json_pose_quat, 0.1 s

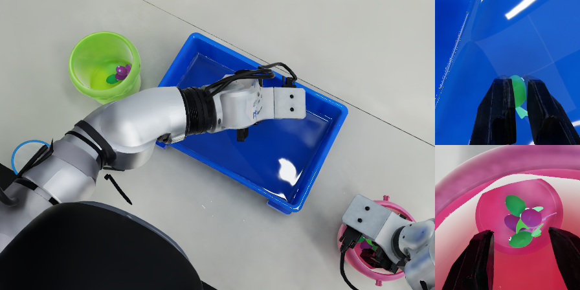R 234 -260 50, 1 11 -99, 99 -16 -1, 47. L 354 -2 26, 25 -15 -96, -89 -42 -17, 13. Camera 111 -44 744, 22 11 -97, 44 -90 0
{"right": {"position": [0.234, -0.260, 0.050], "rotation": [0.042, -0.761, -0.646, -0.040], "gripper": 0.047}, "left": {"position": [0.354, -0.002, 0.026], "rotation": [0.005, -0.829, 0.539, -0.147], "gripper": 0.013}}

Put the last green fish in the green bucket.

{"right": {"position": [0.235, -0.260, 0.076], "rotation": [0.043, -0.760, -0.647, -0.042]}, "left": {"position": [0.355, 0.001, 0.045], "rotation": [0.007, -0.832, 0.535, -0.146], "gripper": 0.008}}
